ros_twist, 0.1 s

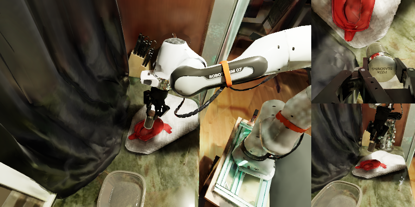R 469 230 248, 10 29 -95, -97 24 -3, 44. Camera 207 598 880, 35 -53 -78, -84 -55 0

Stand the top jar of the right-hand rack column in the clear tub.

twist: {linear: {x: -0.034, y: 0.283, z: -0.035}, angular: {x: -0.37, y: 0.14, z: 0.22}}
gripper: {position: 0.004}
